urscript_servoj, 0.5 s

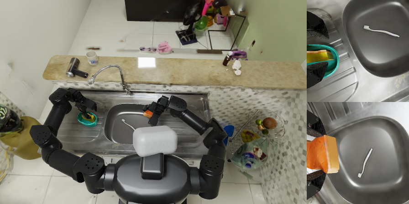R joints -59 -24 61 -92 39 -17 76, 509 41 217, 28 34 -90, 23 88 41, 66. L joints -71 67 -71 -68 -1 -26 -81, 485 435 216, 2 -20 -98, -89 44 -11, 49. Camera -172 -10 1349, 57 2 -82, 4 -100 0
servoj([-1.0301, -0.4169, 1.0639, -1.6081, 0.6796, -0.2892, 1.3206]) # right
rq_move(72) # right
servoj([-1.2411, 1.1760, -1.2470, -1.1888, -0.0095, -0.4590, -1.4114]) # left
rq_move(120) # left

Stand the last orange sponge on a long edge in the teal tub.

servoj([-1.0014, -0.3242, 1.0090, -1.5238, 0.4992, -0.5147, 1.0833]) # right
rq_move(86) # right
servoj([-1.1372, 1.1103, -1.0848, -1.2079, 0.2427, -0.8008, -1.4643]) # left
rq_move(104) # left
